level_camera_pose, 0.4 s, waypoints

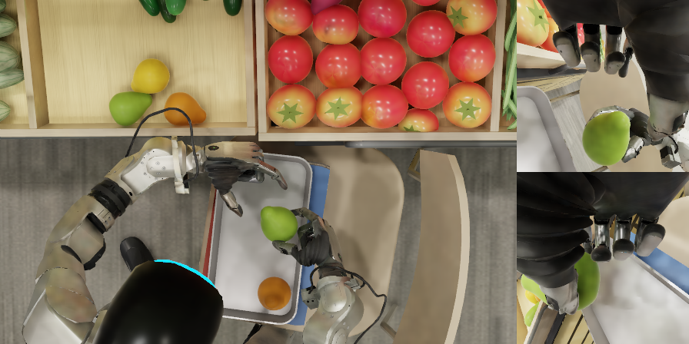R -69 1149 -173, -92 38 11, -33 -58 -75, 51, tips -11 -78 142, -11 -143 139, 5 -90 98, 16 -92 90, 31 -98 80. L -109 1095 -109, 48 27 -83, 86 5 51, 68, tips -24 65 139, -23 152 133, -3 95 93, 11 99 86, 25 101 78. Camera 1457, -10 99 -6, 100 10 0
R483787207408538511467442425051t500500500i500500500m500500500r500500500l500500500 L473774223548527417586505551068t500500500i500500500m500500500r500500500l500500500

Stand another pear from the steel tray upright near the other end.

R484786208407535512469441426044 L473774223548528417585505552067t500501500i500499500
